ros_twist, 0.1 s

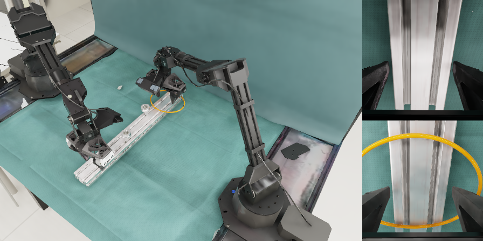R 199 6 47, 2 3 -100, -4 100 3, 63. L -167 8 39, -1 0 -100, 4 -100 0, 63. Camera -460 -528 815, 56 39 -73, 58 -81 1

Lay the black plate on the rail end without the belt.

right_twist: {linear: {x: 0.017, y: -0.104, z: 0.137}, angular: {x: -0.03, y: -0.03, z: -0.08}}
right_gripper: {position: 0.064}
left_twist: {linear: {x: 0.060, y: 0.041, z: 0.120}, angular: {x: 0.04, y: -0.07, z: -0.22}}
left_gripper: {position: 0.064}
